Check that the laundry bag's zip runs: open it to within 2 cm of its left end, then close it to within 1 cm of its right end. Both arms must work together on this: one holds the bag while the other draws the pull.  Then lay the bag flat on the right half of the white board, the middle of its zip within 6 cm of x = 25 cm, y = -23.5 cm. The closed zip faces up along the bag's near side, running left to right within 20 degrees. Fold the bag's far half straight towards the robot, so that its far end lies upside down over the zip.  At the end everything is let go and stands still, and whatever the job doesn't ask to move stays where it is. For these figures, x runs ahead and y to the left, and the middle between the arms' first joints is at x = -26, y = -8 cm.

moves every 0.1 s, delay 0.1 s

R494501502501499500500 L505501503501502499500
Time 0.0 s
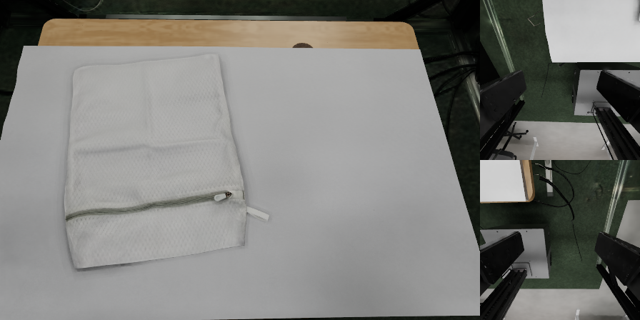C564 R620620246499600503600501500086e649593210 L411623255498600495600502502086e396593214

R485502506503497502500 L511500507503504498500
R471504511505494503490e499498503 L524500513507508495493
R458506516508492504490e495498505 L535501519510512493493e496499500
R446508520510489504485 L543503524512515492490e496499500
R438508524512487505487 L549503527514517491491
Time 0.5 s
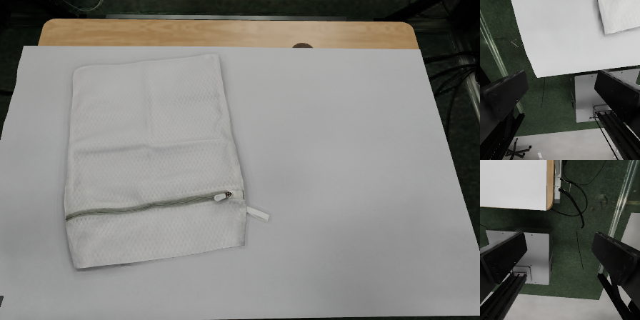C564 R603623252494599513599504511071e646593212 L425625264507599508599494484076e396594214

R434509525513486506484 L552503528514518490489
R434509525512487506487 L552503528514518490491
R435508524512487505484 L552502528514518490489
R433508524513487505487e470509502 L553503528514518490492
R435508524512487505484e470509500 L551502527514517490490
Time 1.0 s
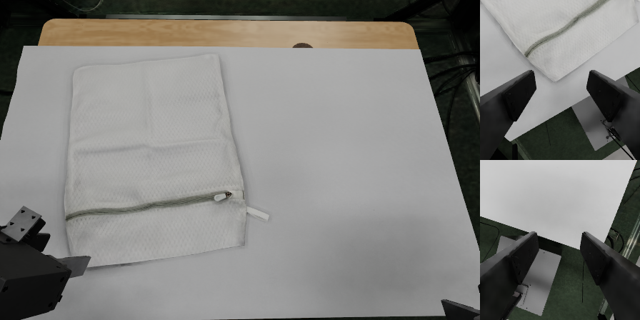C564 R569627265480592533593507537046e633596215 L452627279530591528585487449059e400597213

R432508524512487506487 L553502527514518490491
R434506524512487506484 L552502527513518490489
R435506523512487505487 L552501527513517490491
R434507524513487505484 L552501527514517490489
R434507523512487506487 L552501527514518489492
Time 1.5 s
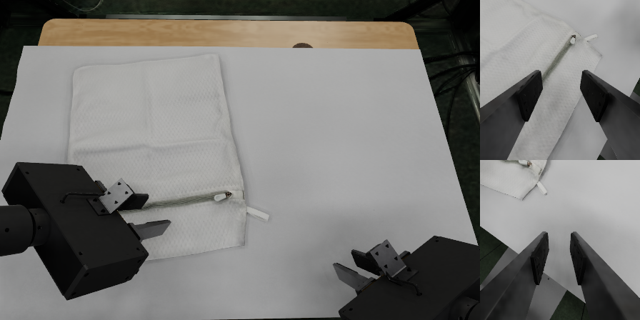C564 R534632277462581545580505560016e620598217 L479631294556576535560492421039e406598213

R442505519511488505491 L546500524512515490492
R452503516509490504494 L540498520510512492493
R466502511506493503493 L528497514507509494495
R478500506504496502495 L517496509504505496500
R488499502502498502500e500495506 L509496505502502498500
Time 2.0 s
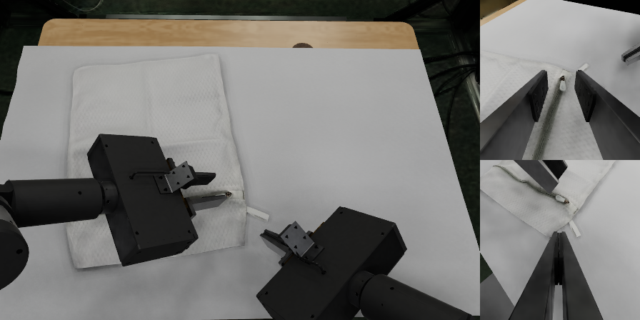C564 R513635285451572548570500571000e611596219 L496632303571563532542500409030e412596218

R494498499e503495505 L504496502
R498498500 L501497501
R497499499 L501497501
R497499499 L502497501
R497498499 L501498501
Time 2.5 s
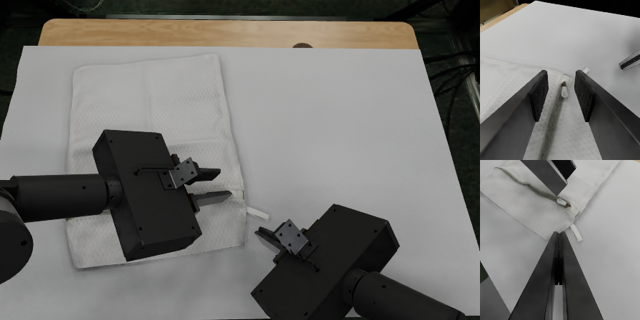C564 R512635285450572549570500571000e611595220 L497632304572562532541500409030e413596218

R498499499
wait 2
L504504499
L508508499
L510512499
L510515499
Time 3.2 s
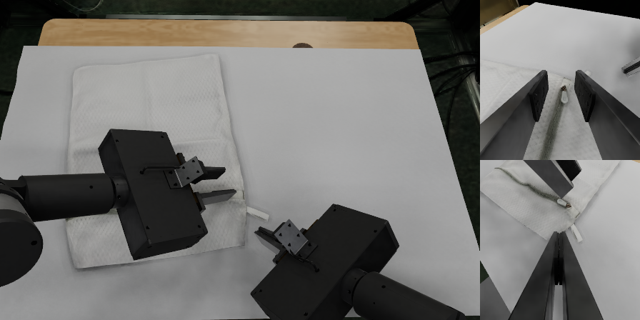C564 R512635285450572549570500572000e611595220 L500634304572561533541500409030e415596218

L506513499
L502511500
L500506500500500500470
L500502500500500500470
L500500500500500500493
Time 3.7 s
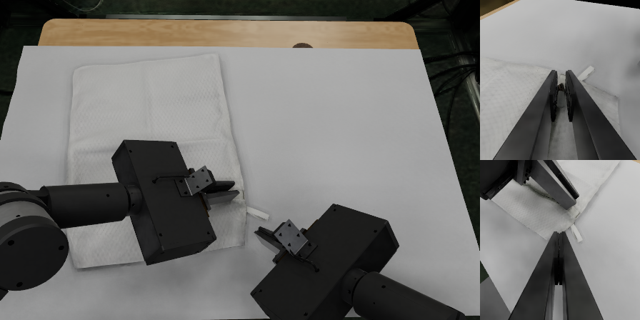C564 R512635285450571549570500572000e611595220 L501639304571562533541500409007e417597218

L501500500500500500493
L500500500500500500493
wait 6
L504498498
L508496497
L517499494
L525501491
L521501492
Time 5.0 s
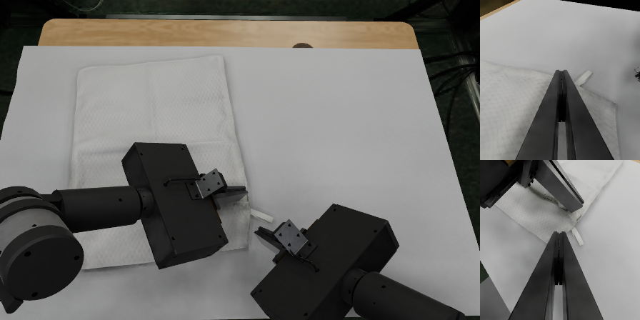C564 R512635285450571549570500572000e611595220 L508638302571562533541500409000e420597217

L513500495
L507500497
L500500500
L500500500
hold
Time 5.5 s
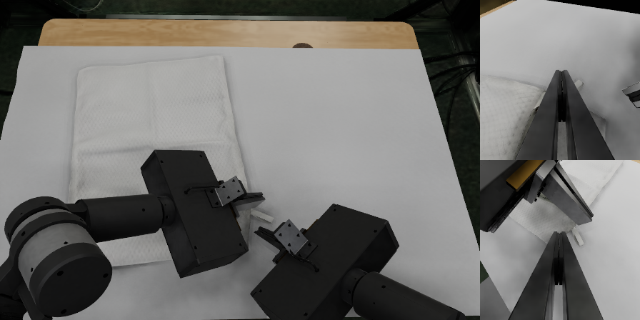C564 R512635285450571549570500572000e610595220 L511638300571562533541500409000e422598217

hold
R496499501 L500495500500500500514
R492499502 L500490500500500500511
R488498502 L494485502500500500521
R487498502 L488480503500500500517
R487497502e491490509 L478484506500500500505e480493507
R487497503e491488510 L470490508e476493506
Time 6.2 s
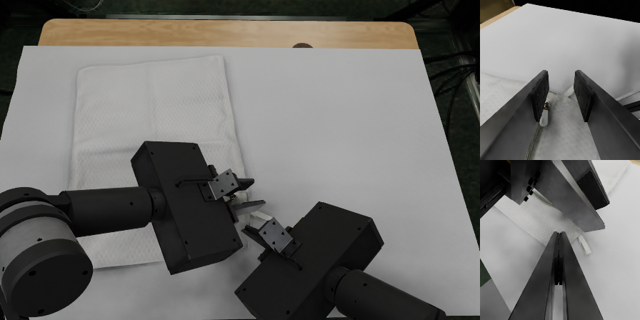C564 R506634286449571548570501572000e606593221 L507631301572561532541500409029e419597218

R489497503 L476495507
R490498502 L486498503
R494499501 L494498501
L498499501
hold
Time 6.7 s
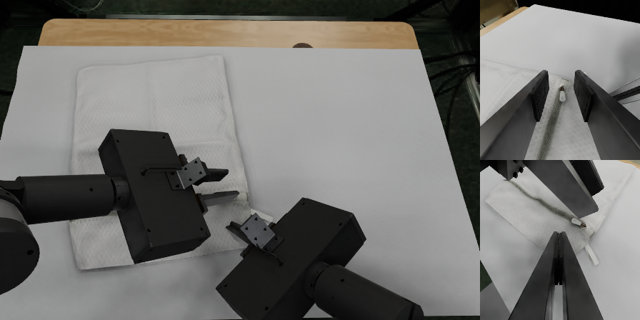C564 R502633286449571549569500572000e603590224 L500630302572562532541499409029e414595219

hold
hold
R498504502 L503507500
R496508504500500499500 L506513499
R494512506 L507518499
R492514507 L508522499
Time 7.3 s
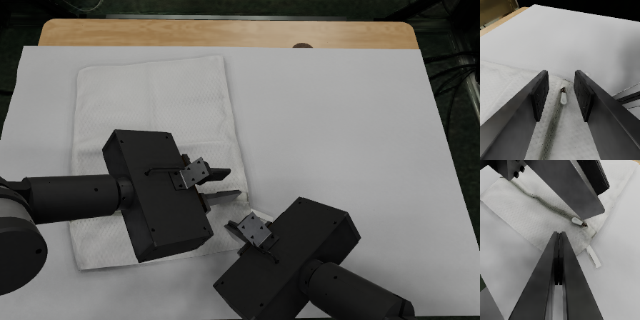C564 R501636288450572549570500572000e601590224 L501633303572561533541500409029e415596219

R493514506 L505518499
R494513505e496494504 L502513499
R496510502e500494505 L500507500500501501471
R500507500 L500502500500500501471
R502507499 L500499501500500500492
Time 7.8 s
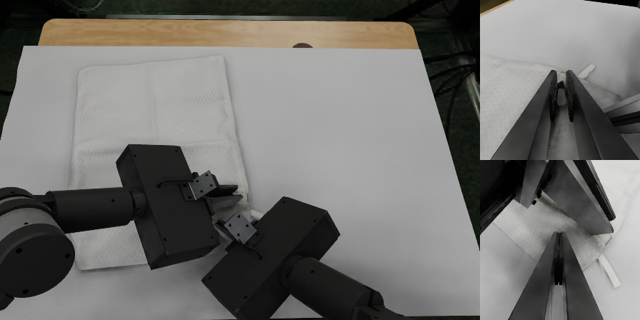C564 R498642290450571549569500572000e599588224 L502640303571562532541500409009e416597218

R502506499 L500500500500500500492
R501504499 L500500500500500500492
hold
hold
hold
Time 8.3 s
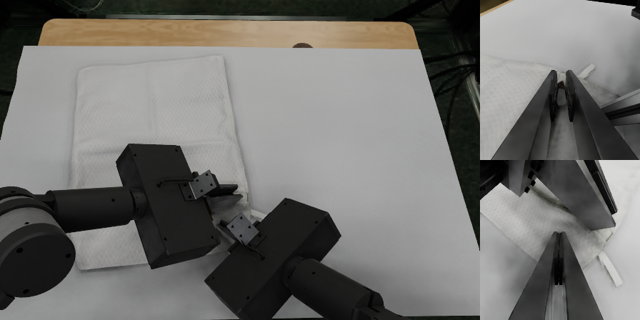C564 R498643290450571549569500572000e599589224 L503640303571562532541500409009e416597218

hold
R501502499
R501502499
hold
R501501499
R501502499e504496505
R501502499e504495505
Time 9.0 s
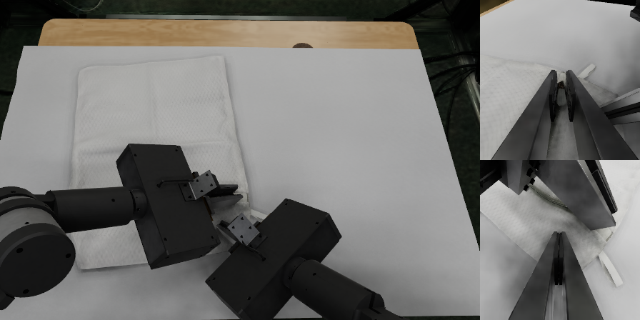C564 R498643290449571549569500572000e600589224 L503640303571562532541501409009e416597218

R500500500
R500500500
R501500500
hold
R501502498
R502504498
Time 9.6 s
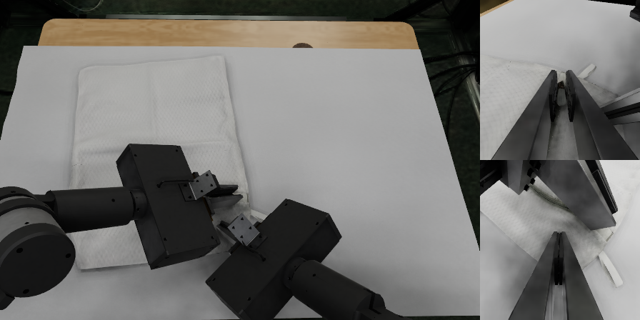C564 R498643290449571549569500572000e600588225 L503640303571562532541500409009e416597218

R502503499 L495499499
R501501499 L490499499
L479500497
R501502499 L468499496
L459501494
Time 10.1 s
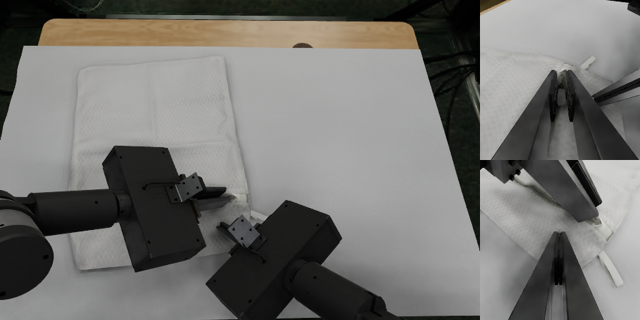C564 R498643289448570549569500573000e601588225 L494640301571563532540500409009e410597215

Re503495505 L454501493
Re503494505 L451502493
R502501500 L451501493
L451501493
L451500493
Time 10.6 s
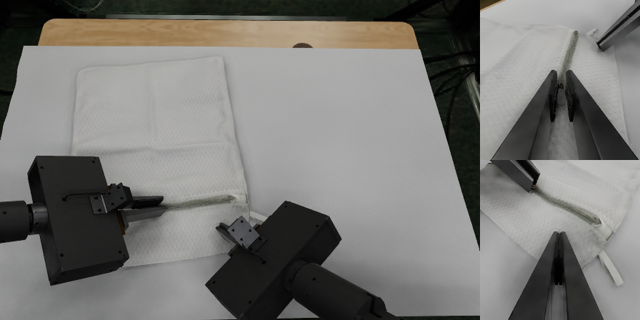C564 R498643289448570549569500573000e601587226 L469640297571563532540500409009e394598208

L451501493
L451501493
L458501494
L463500495
L474500496
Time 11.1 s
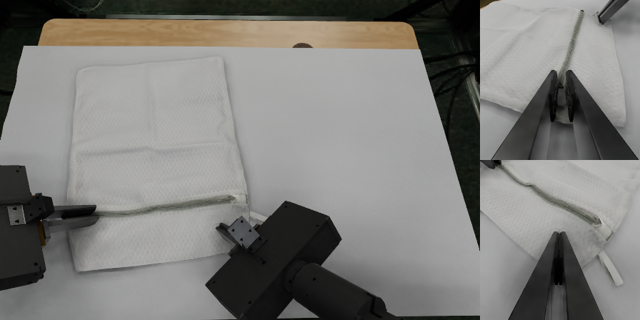C564 R498643289448570549569500573000e601587226 L445640293571563532540500409009e383595202

L485501498e498501496
L493501499e501502498
hold
hold
R501502500
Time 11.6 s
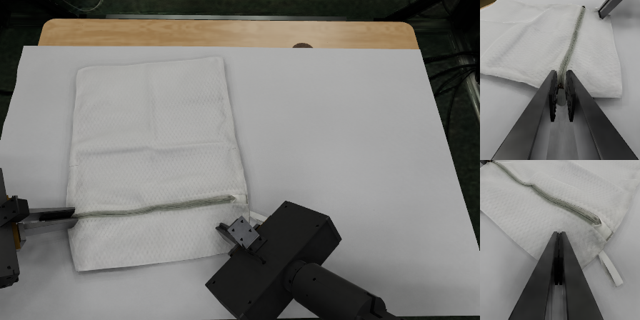C564 R498643289448570549569500573000e601587226 L441640293571563532540500409009e382595201

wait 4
R502501500 L505499501
L510499502
R501502500 L522499503
R501502500 L533499504
R501502500 L541499506
L548499506
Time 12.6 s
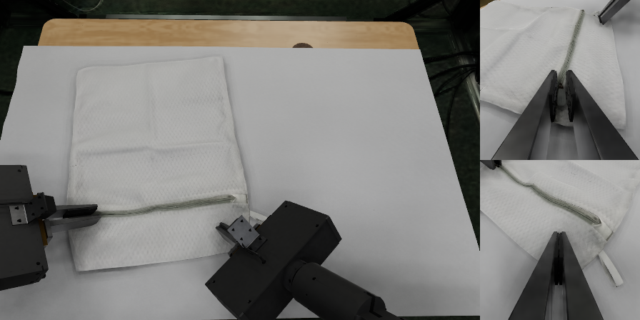C564 R498643289448570549569500573000e601587226 L454640295571563532541500409009e388597204

L549499506
L549499507
L549499507
L550499507
L550499507
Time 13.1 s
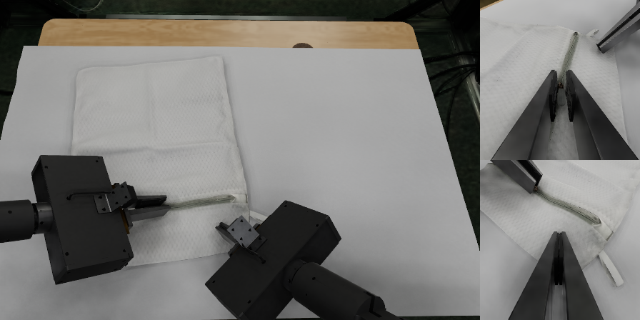C564 R498643289448570549569500573000e601587226 L480640299571563532541500409009e402599211

L550498507e537501511
R502501500 L544498506e534499509
L539498505
L525499504
R501502499 L515499502
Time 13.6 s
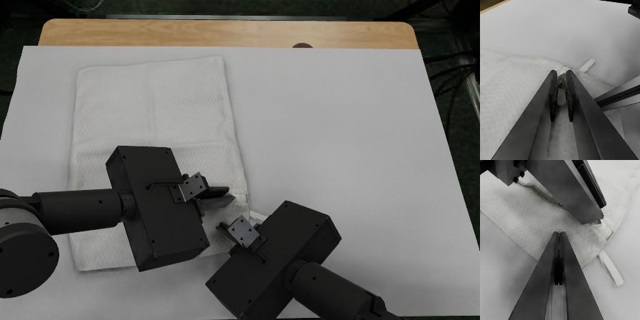C564 R498643289448570549569500573000e601587226 L501640302571562532541500409009e416598216

L507499501
L502499501
hold
hold
hold
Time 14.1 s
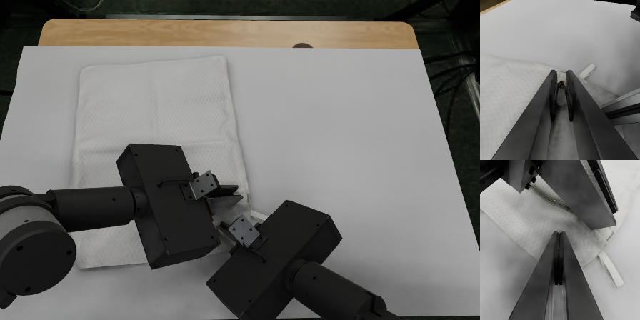C564 R498643290449570549569500573000e603587226 L503640302571563532541500409009e418597217

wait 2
R506496500
R510492499
R522483500500501500500 L505499498
R534476501501502500500 L509499496
R550479502502508501514 L520498491
R563483501503512502506 L529498487500502500492
